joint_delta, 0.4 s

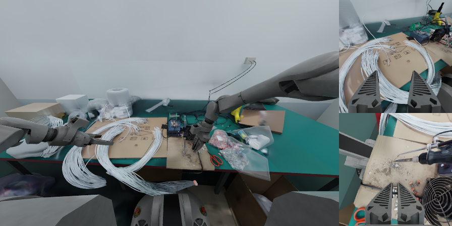R joints 44 -39 -147 -92 49 -8 46, 353 -173 29, -5 25 -97, 98 21 0, 17. L joints 96 54 -43 -119 -25 59 -57, 333 419 144, 61 -36 -71, -50 -87 0, 119. Base. Camera -129 24 586, 88 -2 -47, -2 -100 1

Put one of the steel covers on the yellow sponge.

R496501500503499502499499 B500500500
